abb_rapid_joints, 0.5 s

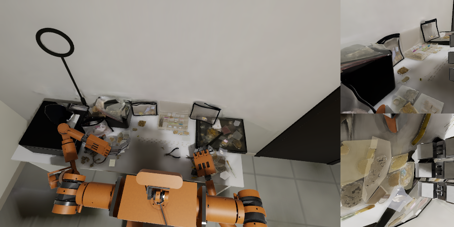R joints 76 -68 -125 -105 -123 27 99, 352 -261 27, 18 -36 -92, -78 52 -35, 51, tips -132 -52 133, -151 -109 132, -127 -136 130, -106 -163 117. L joints -97 -54 -118 86 -106 -135 -21, 413 424 151, 94 1 -34, 12 -94 33, 121, tips -132 38 143, -217 178 107, -192 209 104, -161 233 93. Camera -89 -36 1356, 53 4 -85, 10 -99 2
T_ROB_R: MoveAbsJ [76.1,-67.7,-124.8,-105.0,-122.6,26.9,98.6], vmax, fine, tool0;
T_ROB_R: g_MoveTo 50.9;
T_ROB_R: Set_thumb [-131.7,-51.7,132.5];
T_ROB_R: Set_index [-150.7,-108.7,131.8];
T_ROB_R: Set_middle [-127.1,-136.5,129.9];
T_ROB_R: Set_ring [-105.6,-163.3,117.1];
T_ROB_L: MoveAbsJ [-97.5,-54.3,-118.3,85.6,-105.8,-134.7,-21.5], vmax, fine, tool0;
T_ROB_L: g_MoveTo 121.0;
T_ROB_L: Set_thumb [-131.6,37.6,143.3];
T_ROB_L: Set_index [-216.8,178.2,106.5];
T_ROB_L: Set_middle [-191.8,209.1,104.3];
T_ROB_L: Set_ring [-161.2,232.6,93.4];

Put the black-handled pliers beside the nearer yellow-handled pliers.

T_ROB_R: MoveAbsJ [74.6,-69.7,-122.2,-108.7,-122.3,22.6,95.9], vmax, fine, tool0;
T_ROB_R: g_MoveTo 73.7;
T_ROB_R: Set_thumb [-130.4,-45.2,137.9];
T_ROB_R: Set_index [-176.2,-128.1,130.6];
T_ROB_R: Set_middle [-152.7,-157.4,128.5];
T_ROB_R: Set_ring [-129.6,-184.4,115.3];
T_ROB_L: MoveAbsJ [-97.7,-54.5,-118.1,85.8,-105.8,-134.6,-21.8], vmax, fine, tool0;
T_ROB_L: Set_index [-216.0,177.6,107.3];
T_ROB_L: Set_middle [-191.6,208.9,104.6];
T_ROB_L: Set_ring [-160.3,231.9,94.3];
